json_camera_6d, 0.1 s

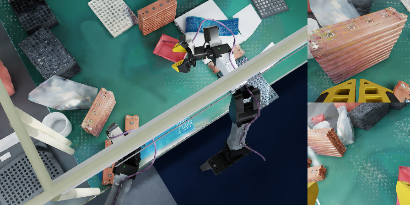R 91 -194 1235, -94 12 32, 8 -84 53, 84. L -177 122 1210, -55 -57 61, 80 -57 19, 0. Camera 1349, 0 -29 -96
{"right": {"position": [0.091, -0.194, 1.235], "rotation": [-0.335, -0.524, -0.783, 0.075, -0.843, 0.532], "gripper": 0.084}, "left": {"position": [-0.177, 0.122, 1.210], "rotation": [-0.241, -0.596, -0.766, 0.798, -0.571, 0.192], "gripper": 0.000}}

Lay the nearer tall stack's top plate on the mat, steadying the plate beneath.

{"right": {"position": [0.049, -0.196, 1.237], "rotation": [-0.299, -0.412, -0.860, -0.051, -0.894, 0.446], "gripper": 0.085}, "left": {"position": [-0.177, 0.122, 1.210], "rotation": [-0.241, -0.596, -0.766, 0.798, -0.571, 0.193], "gripper": 0.000}}
